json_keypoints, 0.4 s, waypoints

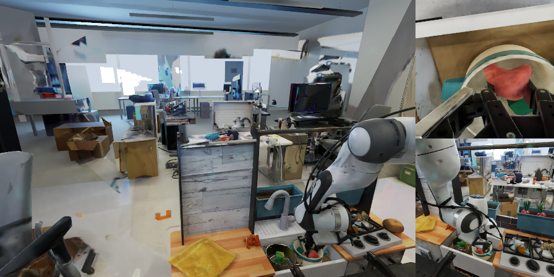R 581 -100 -42, 0 0 -100, 7 100 0, 38. Camera -41 463 711, 95 -13 -28, -14 -99 0
{"arm": {"points": [580.9, -99.5, 78.2, 578.7, -128.8, -41.7, 582.9, -71.0, -41.9]}}

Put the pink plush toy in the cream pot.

{"arm": {"points": [580.3, -99.4, 78.1, 577.6, -133.9, -41.8, 582.6, -65.8, -42.0]}}
